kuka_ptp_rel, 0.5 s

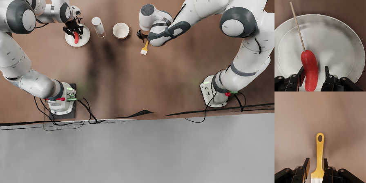R joints 36 26 17 -123 -18 146 88, 335 -74 42, 2 -3 -100, -37 -93 2, 31. L joints -31 18 16 -140 -12 143 -4, 406 425 20, -24 0 -97, 2 -100 -1, 42. Camera -214 14 1116, 17 -1 -98, -5 -100 0

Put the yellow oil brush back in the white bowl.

R: PTP_REL {A1 0.68, A2 1.98, A3 -0.90, A4 0.11, A5 -1.34, A6 2.13, A7 1.15}
R: GRIP(30.4)
L: PTP_REL {A1 -0.39, A2 -2.27, A3 0.77, A4 0.16, A5 1.48, A6 -2.08, A7 -0.99}
L: GRIP(43.6)
